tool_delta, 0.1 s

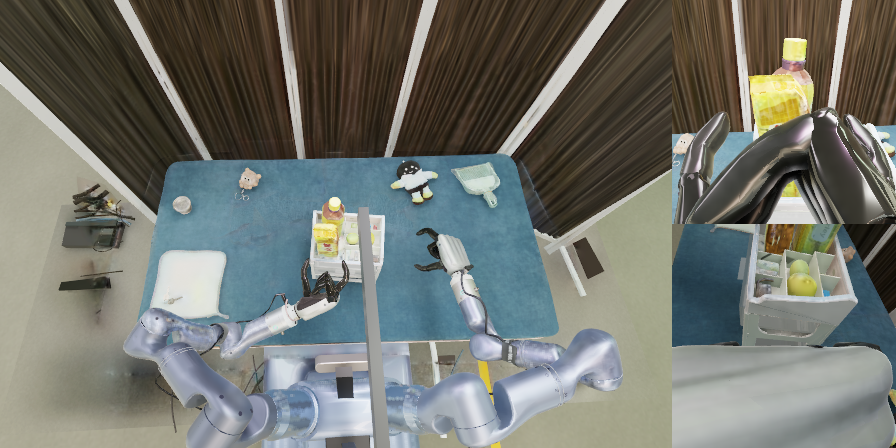R 254 962 340, -80 56 21, 9 -24 97, 82, tips -14 83 132, -24 151 141, -26 84 88, -42 83 81, -55 84 64. L -11 870 272, 6 3 100, 100 -2 -6, 82, tips 28 80 129, 46 149 138, 36 81 79, 48 81 65, 66 80 60. Camera 1229, 2 92 40, 100 -2 0

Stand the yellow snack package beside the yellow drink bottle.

done
